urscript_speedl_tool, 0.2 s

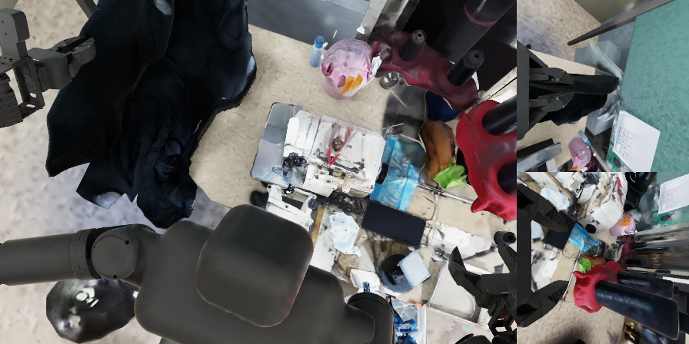R 471 1024 52, -6 57 82, 100 1 7, 94. L -354 885 448, 35 61 71, 93 -19 -30, 15. Camera 1228, 0 98 20, 100 0 0

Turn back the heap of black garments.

speedl(in_tool([0.000, 0.000, 0.000, 0.00, 0.00, 0.00]), a=5) # right
rq_move(0) # right
speedl(in_tool([-0.003, 0.146, 0.015, 0.20, -0.08, 0.26]), a=5) # left
rq_move(255) # left
